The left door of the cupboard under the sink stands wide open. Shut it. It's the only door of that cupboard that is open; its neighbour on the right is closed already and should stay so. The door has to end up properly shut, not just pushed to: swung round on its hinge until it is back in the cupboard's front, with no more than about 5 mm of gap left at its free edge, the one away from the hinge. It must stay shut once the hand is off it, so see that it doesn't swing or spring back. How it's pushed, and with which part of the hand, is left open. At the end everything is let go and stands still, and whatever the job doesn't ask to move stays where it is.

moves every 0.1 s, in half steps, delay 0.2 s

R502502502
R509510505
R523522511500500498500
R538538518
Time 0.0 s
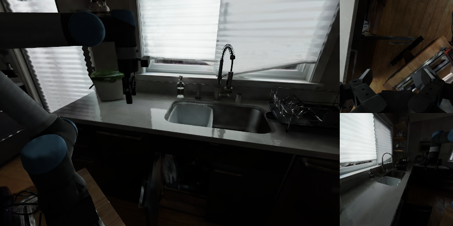C527 R461566404498600499503499400085

R551556528498498496500
R565574535498496496500
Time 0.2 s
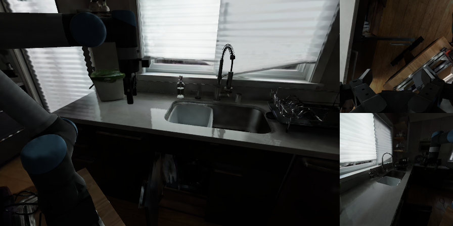C527 R462567405498600499503499400085

R574594544499496494500
R579612551499496492500
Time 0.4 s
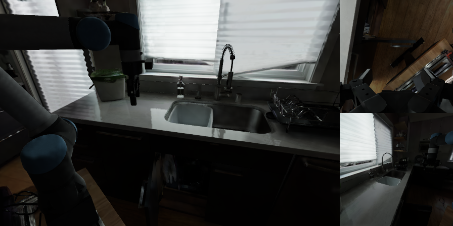C527 R465570406499600499503499400085

R582630557499494492500
R582646561499494492500
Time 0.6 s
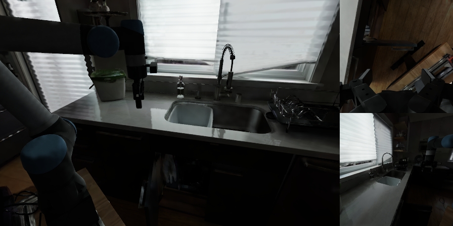C527 R469573408500600499504499400085

R577662565499494490500
R569674566499494490500
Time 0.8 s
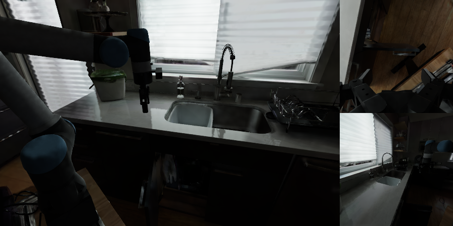C527 R475582412503600499505499400085

R559686567499494488500
R545696565499494488500
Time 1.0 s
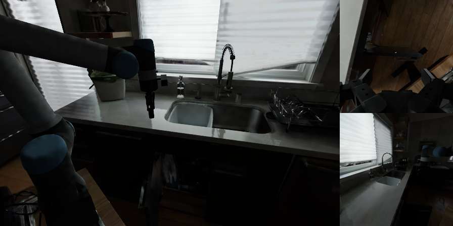C527 R481591416505600499506499400085

R529702562499494488500
R514706556499494488500
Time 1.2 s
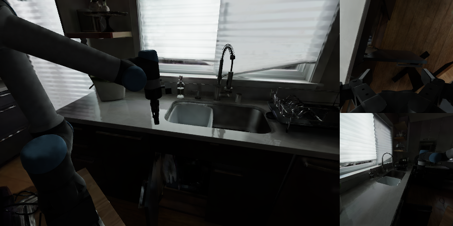C527 R485602421508600499508498400085

R496706550499494488500
R481702542502494486500
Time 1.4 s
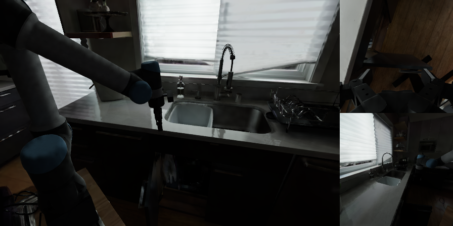C527 R488613425511599499509498400085

R466696534502494486500
R451688527502494486500
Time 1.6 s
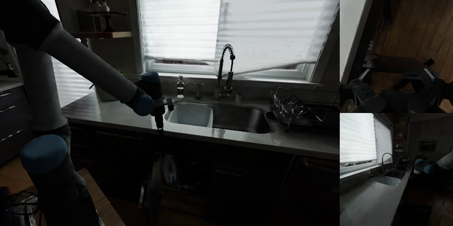C527 R488626428513599499510498401085

R440676517501494488500
R428664510501494488500
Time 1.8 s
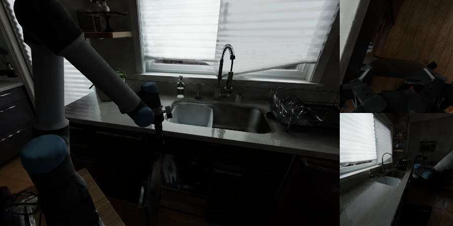C527 R487637431517599500511498401085

R421650501501494488500
R416636495503494488500
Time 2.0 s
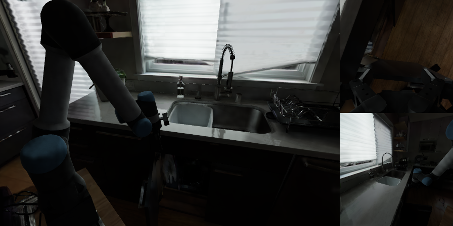C527 R484648432520598501512498401085

R413620486503494490500
R413604482503494490500
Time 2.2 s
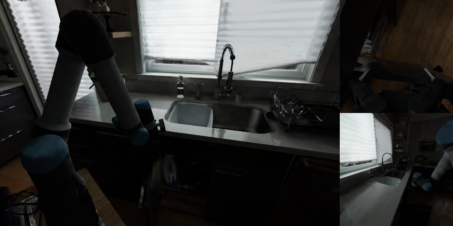C527 R480657433522597502513499401085

R416588479503496490500
R420574477501496492500
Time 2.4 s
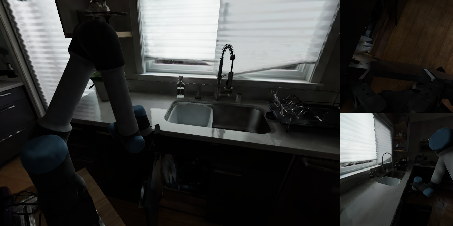C527 R475665432525597503515499401085

R426562476501496492500
R434550477501496494500
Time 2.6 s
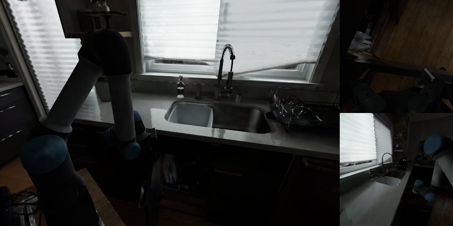C527 R471671431527596504516500401085

R444540478
R454530481
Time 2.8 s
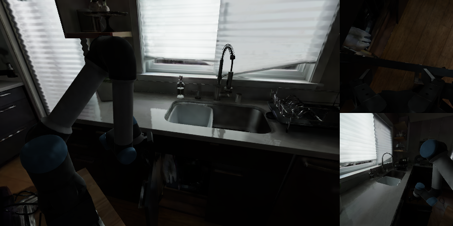C527 R467674431528596504516500401085

R466522484500498498500
R475514489
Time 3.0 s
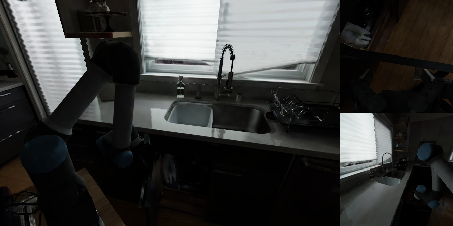C527 R464676429530595505517500401085

R483508492
R489506495
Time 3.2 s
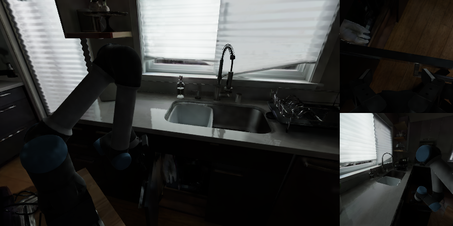C527 R461678428530595505517500402085

R491504495
R492504495
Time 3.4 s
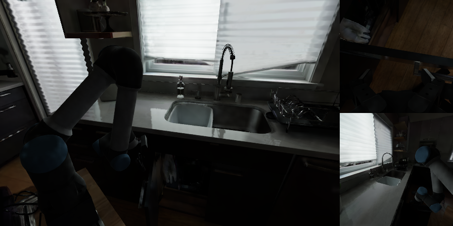C527 R460679428531595506518500402085

R494502495
R496502498
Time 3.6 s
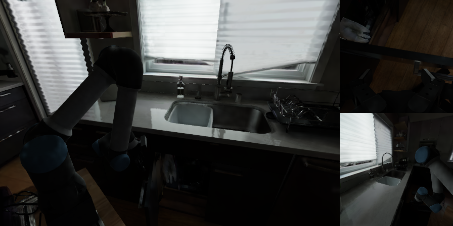C527 R460679428531595506518500402085

hold
hold
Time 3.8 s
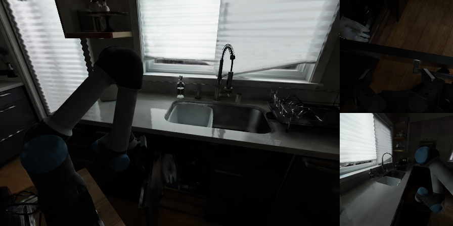C527 R459679428530595505518500402085

hold
hold
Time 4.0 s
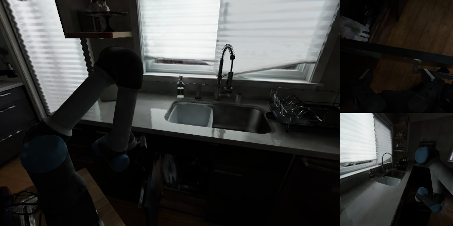C527 R459679427530595505518500402085

R504510502500500500460
R508522505500498498460
R509532507502498498460
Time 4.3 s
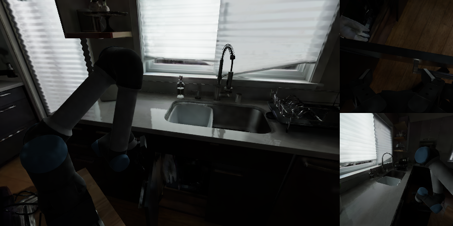C527 R459679427530595505518500402085

R511540509
R513544509502496498460
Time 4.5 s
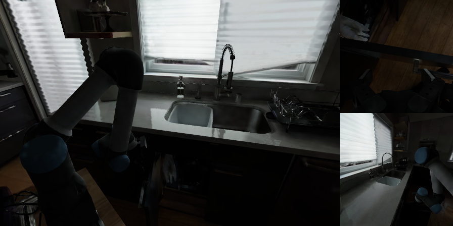C527 R459680428530595505518500402080

R513546509502496498460
R515546510500496498460
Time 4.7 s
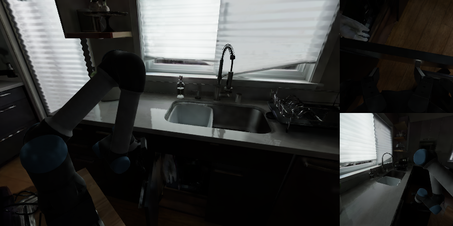C527 R460683428531595506519500402055

R513542509500496498460
R521538508500496496461
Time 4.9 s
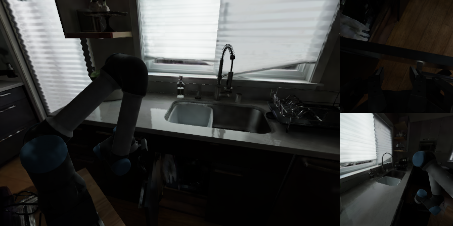C527 R460685428531595506519500402042

R527534507502494496473
R534532506502492496487
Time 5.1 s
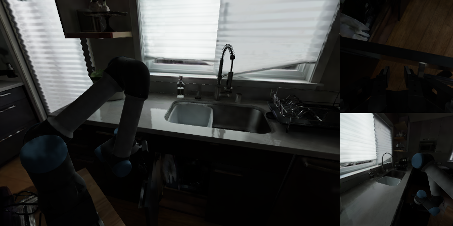C527 R461688429531595506520500402027

R538530504502492496494
R542530505502492496500
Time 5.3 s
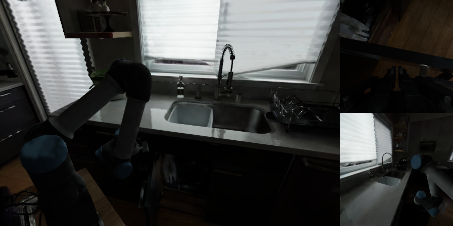C527 R462690429531595506521500402006

R542530505502492496500
R540528504502492496500
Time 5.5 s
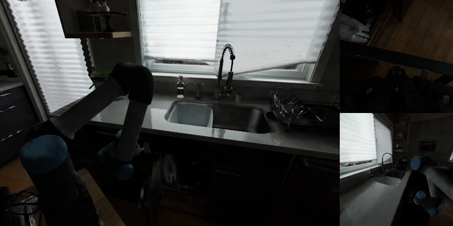C527 R464692429532594508523500403001

R544520507503486492499
R545514507503482490499
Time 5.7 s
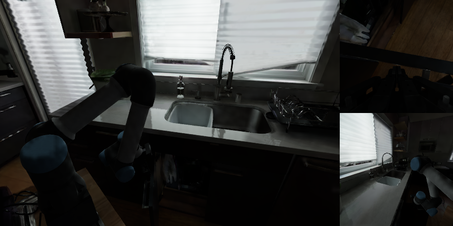C527 R466694430532594508525500403001

R549506507503476488499
R547502507503476488499
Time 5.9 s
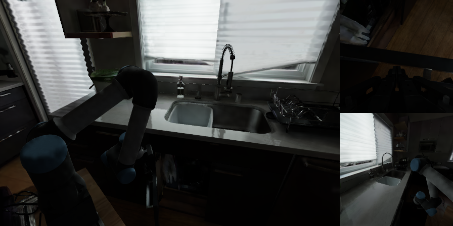C527 R468695430533594509526500403001

R547500509505474489499
R549500511506472487499
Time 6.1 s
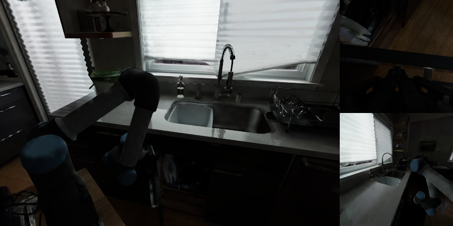C527 R471696430535593511531500405001

R551500514508470487499
R547500513507472489499
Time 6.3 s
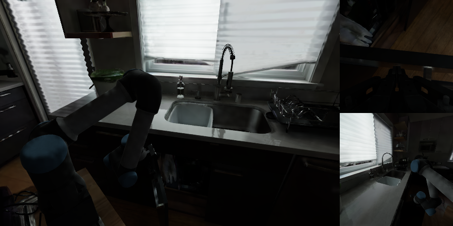C527 R474696431536592514537500407001

R547498513507472489499
R547498515507470489499
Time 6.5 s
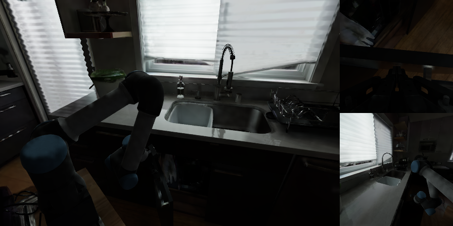C527 R476696431537591517542500409001

R548498517508470487499
R544498517508472487499
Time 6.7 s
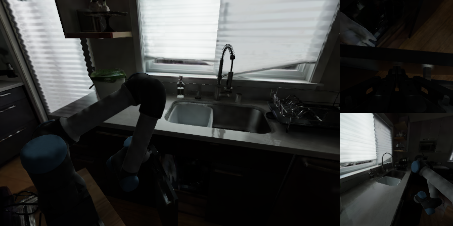C527 R479696432538590521548500412001

R544498521508472487499
R544498523509472489499
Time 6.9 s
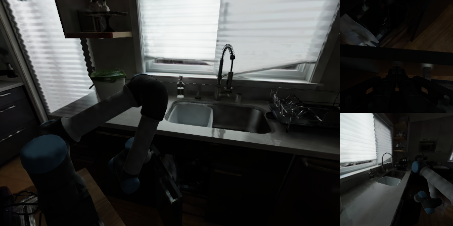C527 R482696433539589525553500415001

R546498525509470489499
R542498523509472489499
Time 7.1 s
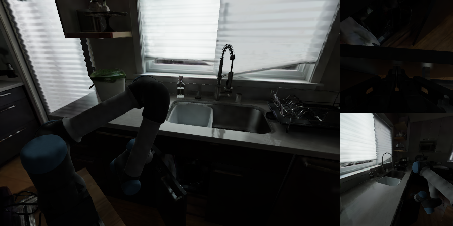C527 R483696434539588527557500418001

R542498525509472489499
R541498527509472489499
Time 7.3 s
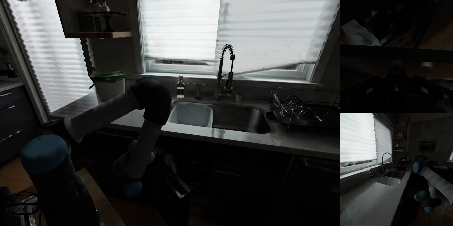C527 R486696435539586531562500421001

R543496531511470489499
R539496528509472489499
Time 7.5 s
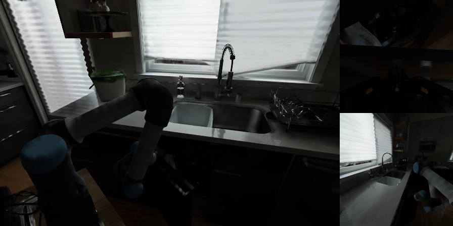C527 R488696437539585536567500426001

R539496530511472491499
R537498532511472491499
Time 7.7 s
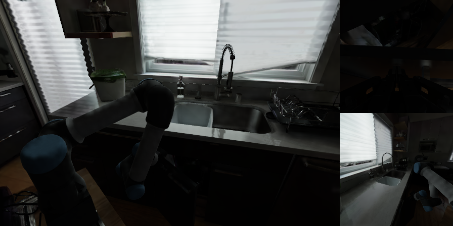C527 R491696439538583540572500430001

R536498534511470491499
R533498532511472491499
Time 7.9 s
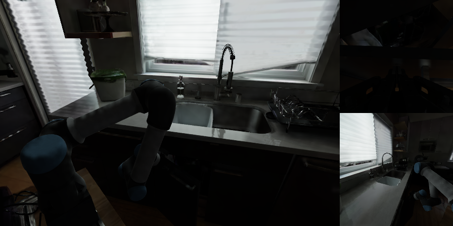C527 R492696440538582543575500434001

R531498532511474491499
R527498531511474493499
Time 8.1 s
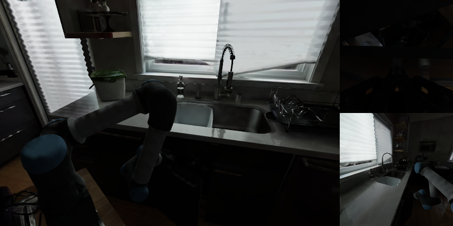C527 R495696443536580548580501439001

R525498529509476493499
R523500529509478495499
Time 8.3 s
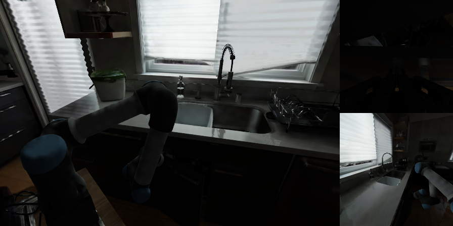C527 R496696445534578552583500444001

R521500526509480495499
R520498522509482495499
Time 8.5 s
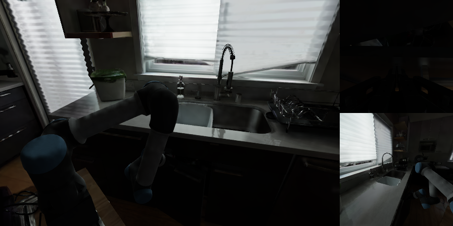C527 R498696447533577555586500449001

R518498520506486497499
R516498520506488497499
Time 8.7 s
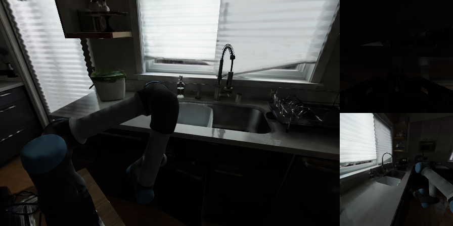C527 R499696448531576558588500452001

R514498518504490496499
R512498517504490498499
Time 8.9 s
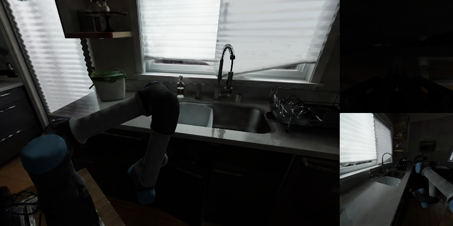C527 R500696449529575560589501455001

R512498515504492498499
R511500513504492498499
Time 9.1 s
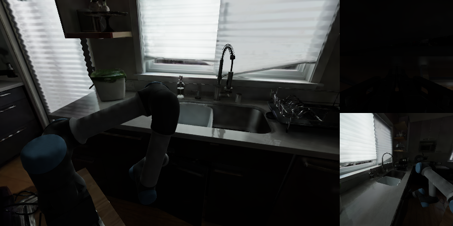C527 R500696451528574561590500457001

R511498513504494498499
R511498511502494498499
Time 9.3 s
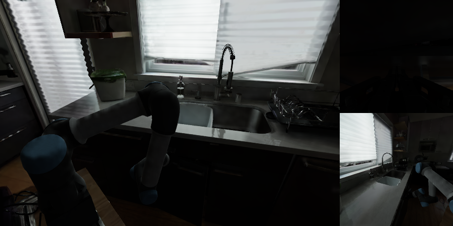C527 R500696451528574562591501459001

R509498509502496498499
R509498509502496498499
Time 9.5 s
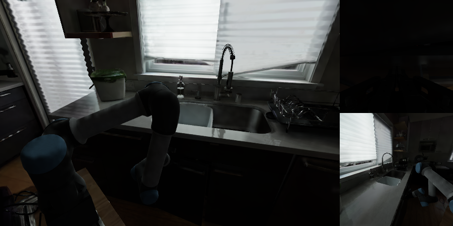C527 R501696452527573563592501460001

R507498509
R507498509502496498499
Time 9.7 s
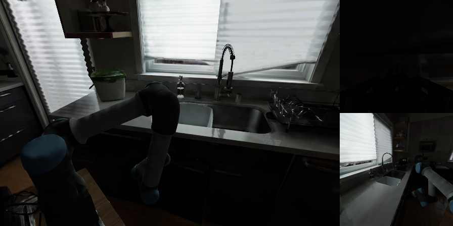C527 R501696453526573563592501461001

R507498509
R507498509502494498499
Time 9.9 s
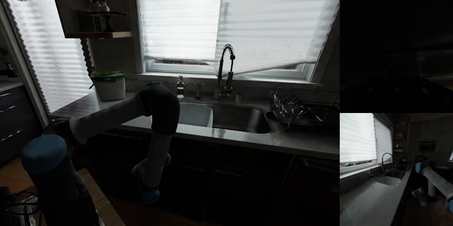C527 R502696453526572564592501462001

R505498509502494498499
R505498509502494498499
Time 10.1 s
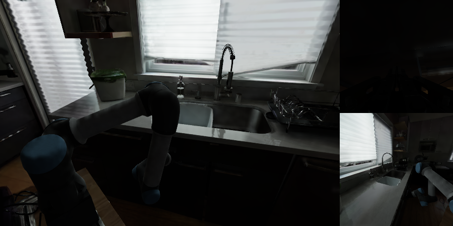C527 R502696454526572564593501462001

R507498509
R507498509502496498499
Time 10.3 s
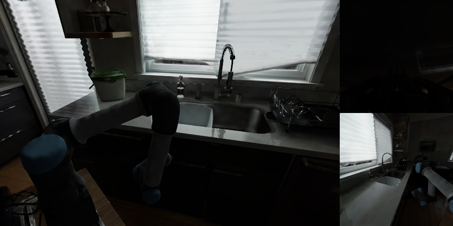C527 R502696454525572565593501463001

R507498509
R507498507
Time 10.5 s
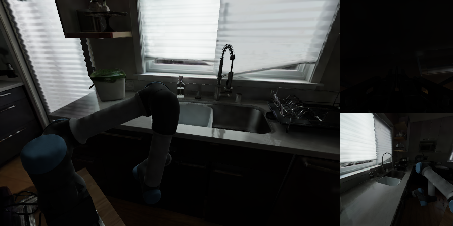C527 R502696455524572565593501464001

R505498507
R504498504
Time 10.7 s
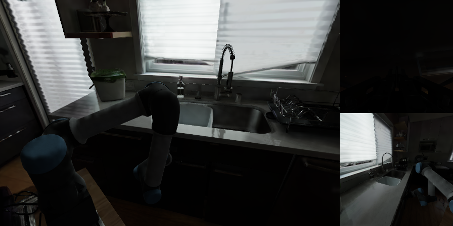C527 R503696455524572565594500465001

R502498502
hold
